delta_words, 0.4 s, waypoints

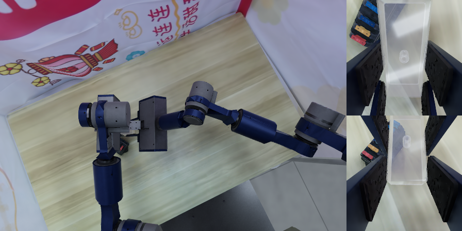R -133 776 77, -61 79 -1, -2 0 100, 38. L -173 783 76, 1 100 0, -3 0 100, 38. Camera 868, 1 99 16, 100 -1 0

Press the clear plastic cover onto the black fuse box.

R right 0 open 18 L close 10
